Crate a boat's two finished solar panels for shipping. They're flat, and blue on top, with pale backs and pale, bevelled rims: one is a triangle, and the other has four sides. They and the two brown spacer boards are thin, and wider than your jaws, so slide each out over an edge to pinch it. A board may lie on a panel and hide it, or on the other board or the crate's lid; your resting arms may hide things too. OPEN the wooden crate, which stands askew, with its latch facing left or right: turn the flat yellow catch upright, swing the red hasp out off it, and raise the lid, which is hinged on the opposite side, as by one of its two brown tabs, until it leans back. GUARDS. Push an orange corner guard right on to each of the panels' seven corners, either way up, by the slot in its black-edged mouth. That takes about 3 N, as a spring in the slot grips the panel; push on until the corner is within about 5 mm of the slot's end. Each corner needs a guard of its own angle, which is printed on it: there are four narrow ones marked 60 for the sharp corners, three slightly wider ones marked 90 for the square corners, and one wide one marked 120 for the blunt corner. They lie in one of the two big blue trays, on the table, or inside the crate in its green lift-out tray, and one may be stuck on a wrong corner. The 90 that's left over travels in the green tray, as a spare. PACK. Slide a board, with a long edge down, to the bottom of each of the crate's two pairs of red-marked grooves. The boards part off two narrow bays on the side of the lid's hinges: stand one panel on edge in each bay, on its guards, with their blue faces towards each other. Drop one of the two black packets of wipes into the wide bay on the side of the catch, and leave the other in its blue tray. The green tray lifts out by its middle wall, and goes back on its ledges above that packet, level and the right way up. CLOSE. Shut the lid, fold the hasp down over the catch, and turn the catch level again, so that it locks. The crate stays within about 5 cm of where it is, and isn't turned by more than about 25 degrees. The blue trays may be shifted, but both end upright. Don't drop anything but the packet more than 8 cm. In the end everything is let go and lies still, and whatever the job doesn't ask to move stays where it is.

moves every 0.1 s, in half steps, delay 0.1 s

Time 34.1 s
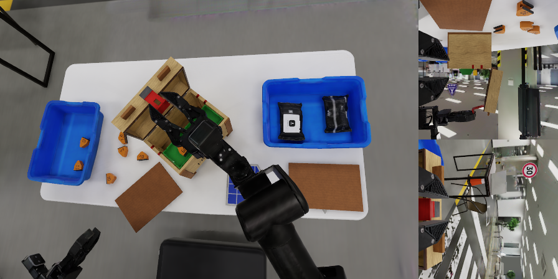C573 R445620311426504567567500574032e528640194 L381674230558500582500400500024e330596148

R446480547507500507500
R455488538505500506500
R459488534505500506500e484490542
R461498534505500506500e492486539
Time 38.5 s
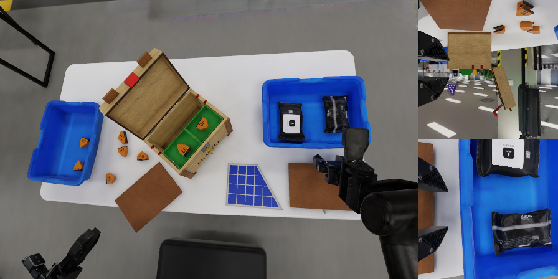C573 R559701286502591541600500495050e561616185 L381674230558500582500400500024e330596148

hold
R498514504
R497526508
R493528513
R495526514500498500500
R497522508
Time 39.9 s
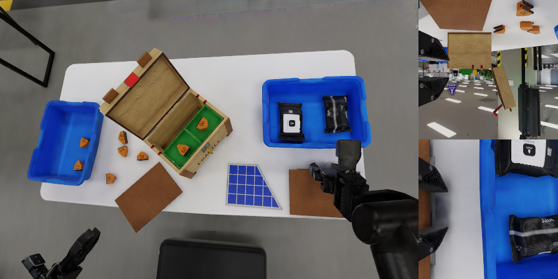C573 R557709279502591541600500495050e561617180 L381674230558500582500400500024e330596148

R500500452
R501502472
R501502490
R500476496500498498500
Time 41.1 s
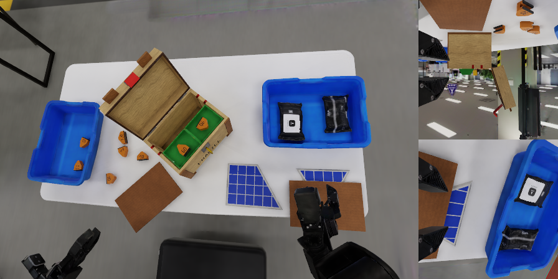C573 R548691261526574561591460510050e564605155 L381674230558500582500400500024e330596148

R474488440517478468500
R480496438515478470500
R488498441517476468500
R494506440517476468500
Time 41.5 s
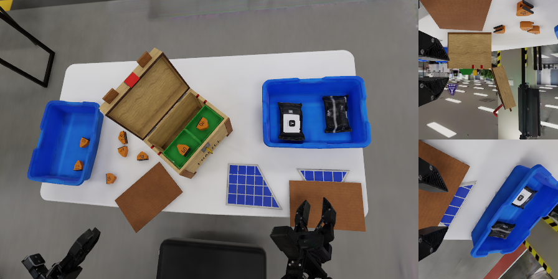C573 R545685252532555577575436515050e564598148 L381674230558500582500400500024e330596148

R500510440517478468500
R505514441517476468500
R509520441519476466500
R513526445519476466500
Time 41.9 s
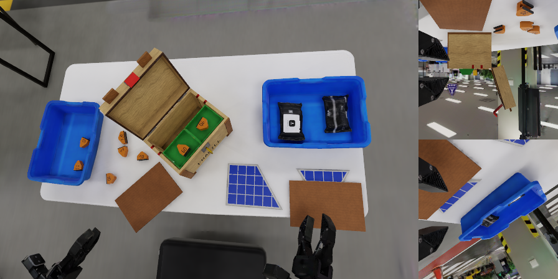C573 R545685242528533590554417514050e564596146 L381674230558500582500400500024e330596148

R513530451517478468500
R514534458517478466500
R510542461517478466500
R505552465515480466500
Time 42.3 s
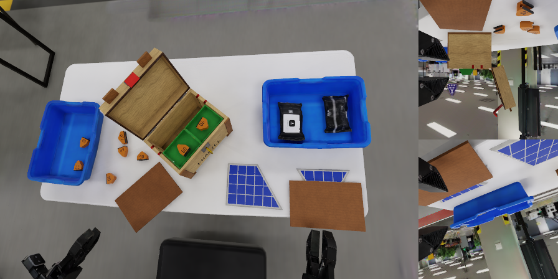C573 R547690232517513598530405508050e560602144 L381674230558500582500400500024e330596148

R501560472513482469500
R492564483512486473500
R487568489508490475500e436576508
R482558498502496482500e442562507
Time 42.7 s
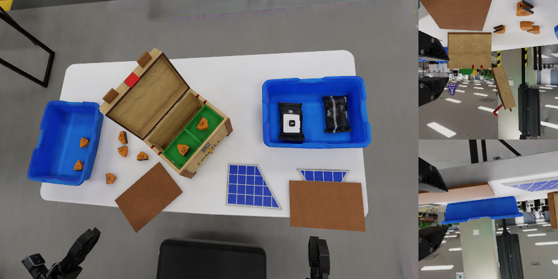C573 R545702227506501600508400501050e551616145 L381674230558500582500400500024e330596148

R488546503501502488500
R493522507501500494500
R496508502
hold
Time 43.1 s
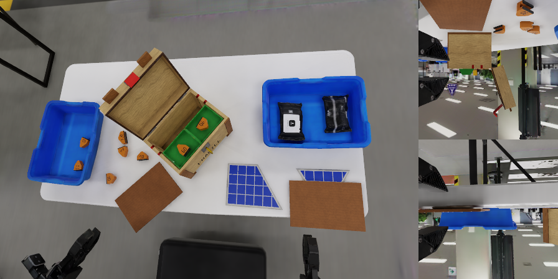C573 R542709227505500600501400500050e543624146 L381674230558500582500400500024e330596148

hold
hold
R506498522500500498474
R510496541500500498474
R507494552502500500481
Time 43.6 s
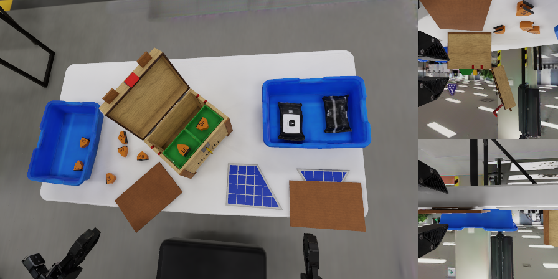C573 R543710229505500600500400500037e543625147 L381674230558500582500400500024e330596148

R505496552502500500494
R503498532
R503496512
hold
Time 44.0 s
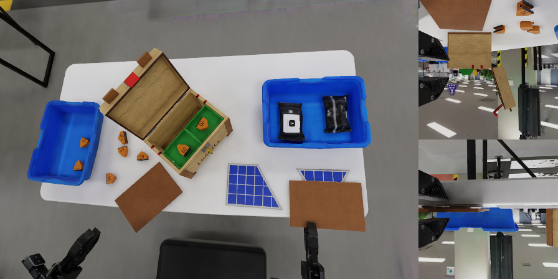C573 R544709236505499600499400500026e544626150 L381674230558500582500400500024e330596148

hold
R502500502500500500475
R502500502500500500475
R500500502500500500484
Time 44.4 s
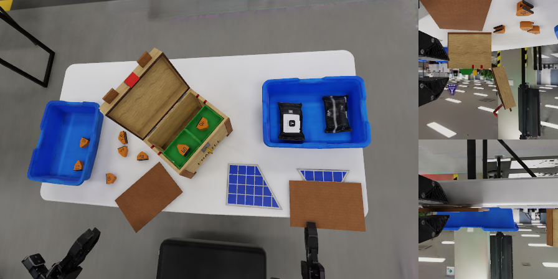C573 R544709236505499600499400499011e544626150 L381674230558500582500400500024e330596148

hold
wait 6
R502474498
R502448496
R513426509496502500496
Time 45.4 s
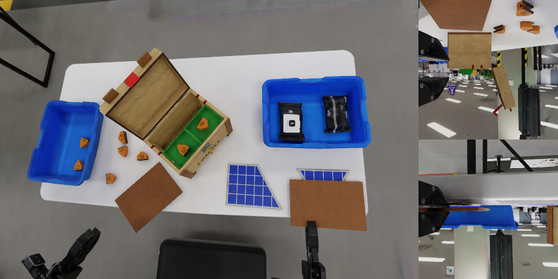C573 R544706237505499600499400499005e547622149 L381674230558500582500400500024e330596148

R523416526490504501496
R524402544490502499496
R517398549490502497496
R507406552492500497496
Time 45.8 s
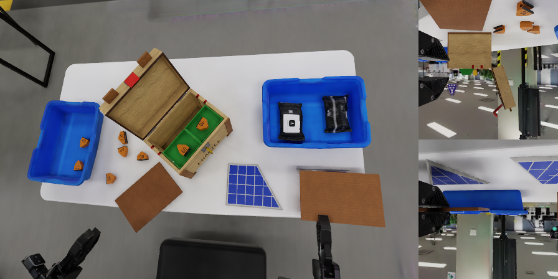C573 R550688244507506600498400507005e559606147 L381674230558500582500400500024e330596148

R499414550492496497496
R493422549489494495496
R487426549491494495496e530434525
R477432550491492495496e518446516
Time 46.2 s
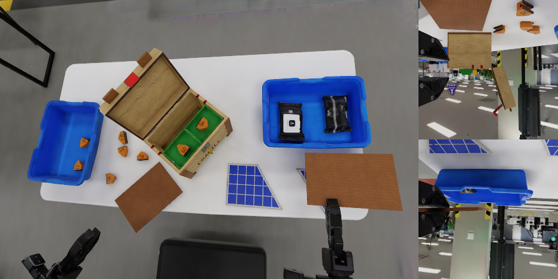C573 R550671255506513599494401514005e569590154 L381674230558500582500400500024e330596148

R477434552491492493496
R465434556491490493496
R459440552491488491496
R451442555491486491496
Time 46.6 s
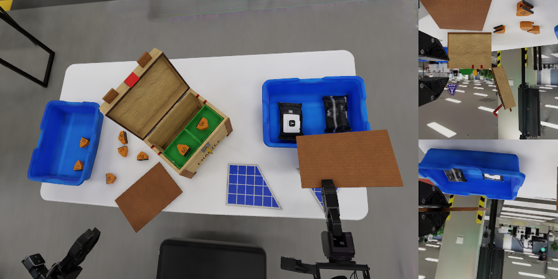C573 R544659266500521598487403521005e572581156 L381674230558500582500400500024e330596148

R447444559491486491496
R432442565491482489496
R420442568489478489496
R408446569489476487496
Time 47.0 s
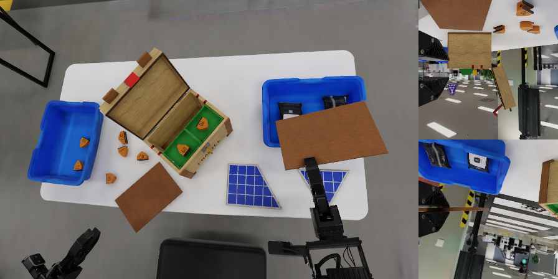C573 R532649279490530595477407528005e574578162 L381674230558500582500400500024e330596148

R400448570489476487496
R392452566487474487496
R388456567487474485496
R381462561485474485496
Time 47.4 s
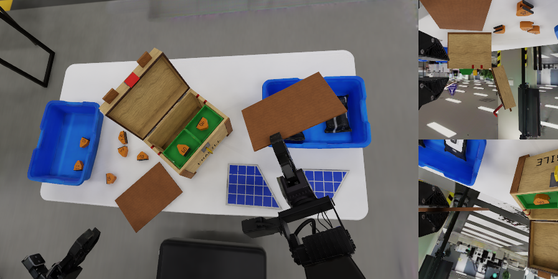C573 R511641292478544587462414534005e575577179 L381674230558500582500400500024e330596148

R379468558483474486496
R380474553478474484496
R378476550476476482496
R376478546474478482496
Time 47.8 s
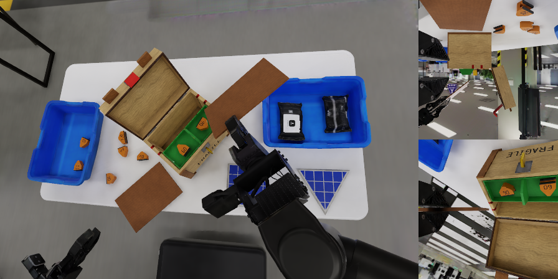C573 R486638302469561572446426540005e569570208 L381674230558500582500400500024e330596148

R373486538470478483496
R376490530464482479496
R380494523460486478496
R394494510458492478496
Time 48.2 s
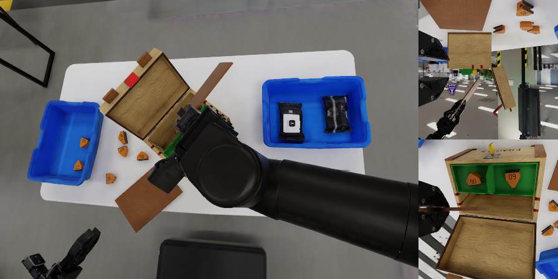C573 R460638306471583547430448549005e549559235 L381674230558500582500400500024e330596148

R412500500456498476496
R429504489456504476496
R442508479456508476496
R462510477460510480496
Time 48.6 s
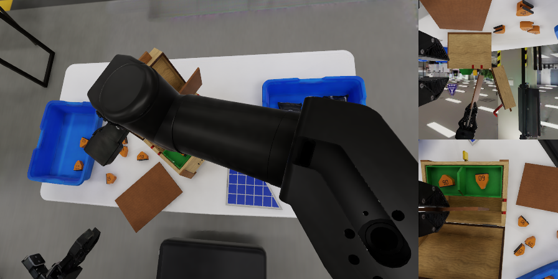C573 R443638303487598515423481560005e522555249 L381674230558500582500400500024e330596148

R472508481468510485496
R487506493483508492496
R494504501
hold
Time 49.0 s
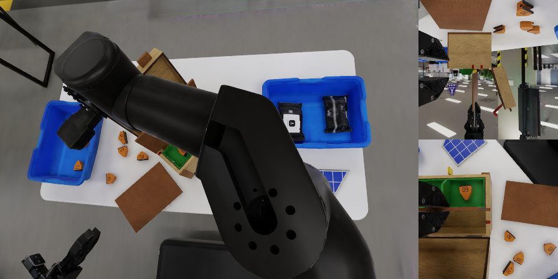C573 R438639299497600497425500566005e507557253 L381674230558500582500400500024e330596148

R500504498
R500504498
hold
hold
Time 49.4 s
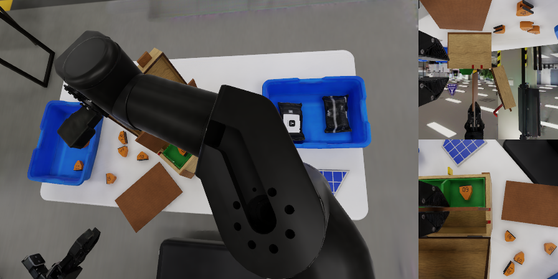C573 R438639300497600497425500566005e507558253 L381674230558500582500400500024e330596148

hold
R498508500
R498516500500498500496
R500522500
R502524502
R504516504
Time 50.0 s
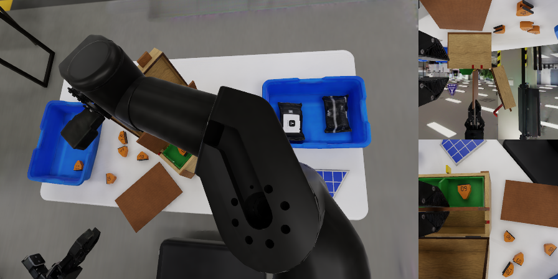C573 R438642299497600496425500566005e507559253 L381674230558500582500400500024e330596148

R507508507e506520501
R509502505e510518501
R508502501
R504500504
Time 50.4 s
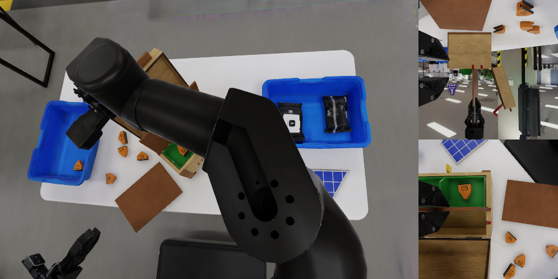C573 R439644300497600496424500565005e507562254 L381674230558500582500400500024e330596148

R500500504
R499498506
R497498508
R500504504e504518502
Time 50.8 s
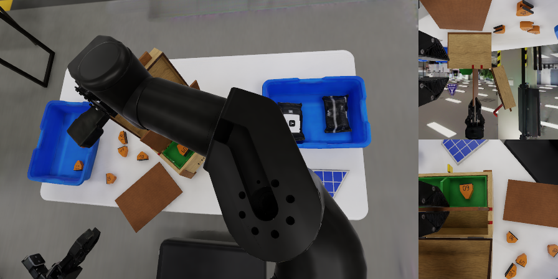C573 R439644301497600496425501566005e508563254 L381674230558500582500400500024e330596148

R504508502e510520501
R504508500
R504504500502498500496
R502502502
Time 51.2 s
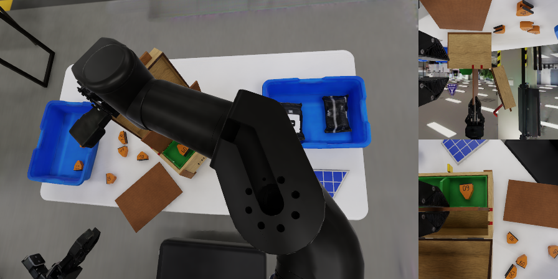C573 R439645301497600496424501565005e508565254 L381674230558500582500400500024e330596148

R500502504500502500496
R499502506
R499504506502504500496
R500506502e504514500
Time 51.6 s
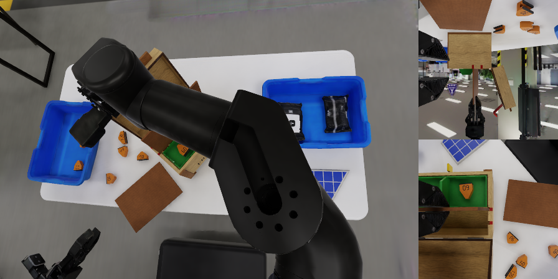C573 R439645301497600496425501566005e508565254 L381674230558500582500400500024e330596148

R502506500502498500496e508516501
R502506500
hold
hold
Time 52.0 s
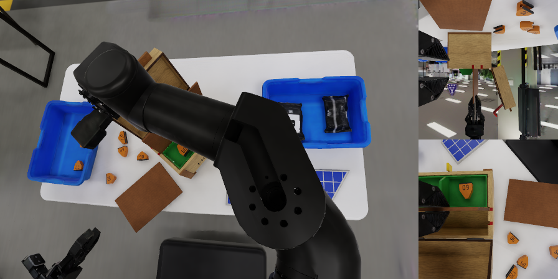C573 R439646301498600497425501566005e508567254 L381674230558500582500400500024e330596148

hold
R500512500504500498496
R498526496
R496536496504500498496
R495540494504500496496
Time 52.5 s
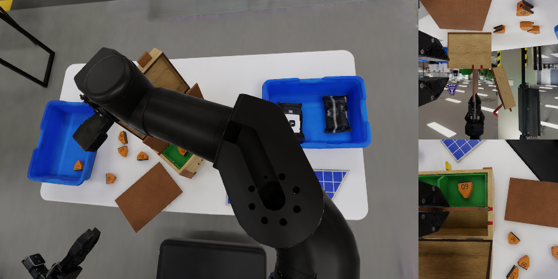C573 R439649301499600498425500566005e508568254 L381674230558500582500400500024e330596148

R498544496
R498548496
R498552498
R498550498e496538498
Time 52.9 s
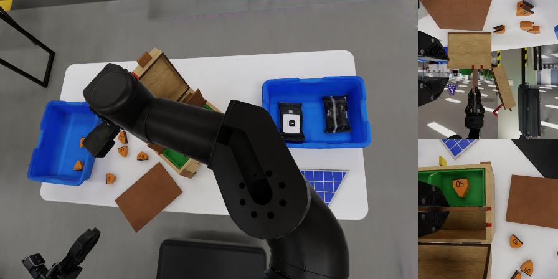C573 R438658300500600500425500566005e507572254 L381674230558500582500400500024e330596148

R500550498e496540498
R498550498
R498544498
R498542498
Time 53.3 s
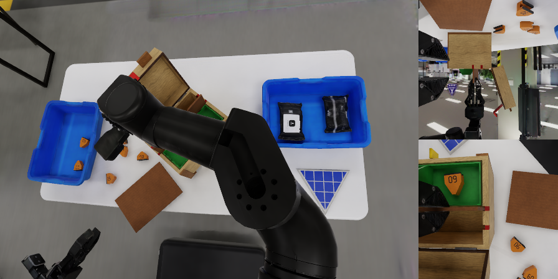C573 R438667300500600500425500566005e505579254 L381674230558500582500400500024e330596148

R498540498
R498538498
R500522498
R500508498e502512498
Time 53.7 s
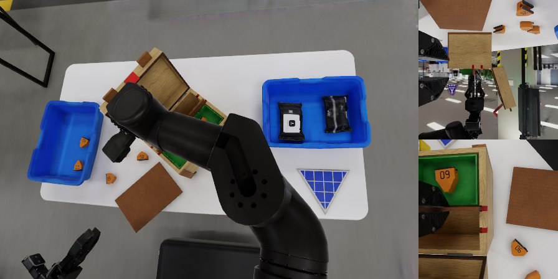C573 R438674300500600500425500566005e504583253 L381674230558500582500400500024e330596148

Re502510498
hold
hold
hold
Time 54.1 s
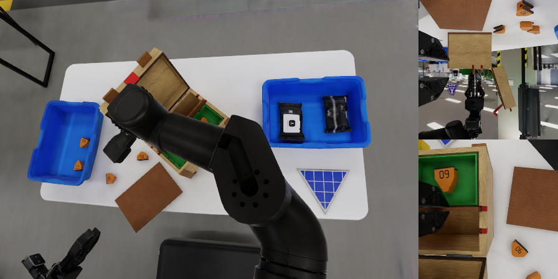C573 R438675300500600500425500566005e504584253 L381674230558500582500400500024e330596148

R498502498500500500514
R498502498500500500507
R500502498500500500505
hold
hold
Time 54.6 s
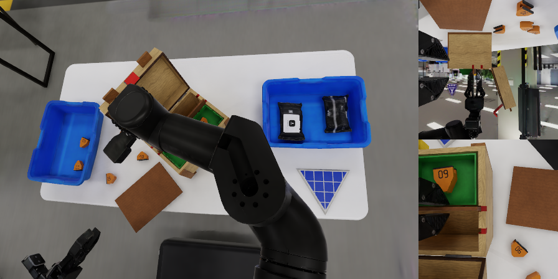C573 R438675300500600500425500566012e504584253 L381674230558500582500400500024e330596148

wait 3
R500476500
R500452500
R518430502502494498500
R540424498505490493500
R579446491509480489500
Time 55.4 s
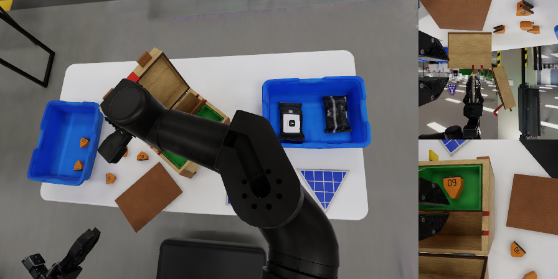C573 R441666299502600500423501564012e509579253 L381674230558500582500400500024e330596148

R609472482511472487500
R628498476509474489500
R624506476507476493500
R624516476506478499500
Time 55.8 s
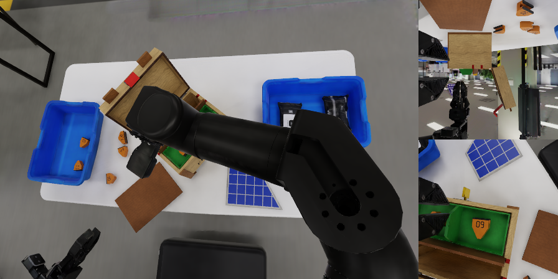C573 R463661296508599509413503549012e527572249 L381674230558500582500400500024e330596148

R623522478506480501500
R624530476506484503500
R618536477507484505500
R618542477506486503500
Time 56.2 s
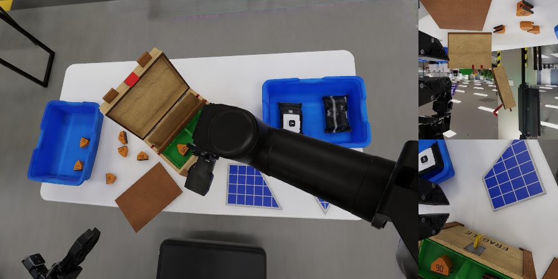C573 R488667292504599516407498536012e548570237 L381674230558500582500400500024e330596148

R616546477506486503500
R614552477506486503500
R615556479506488503500
R615562479508488501500e537504444
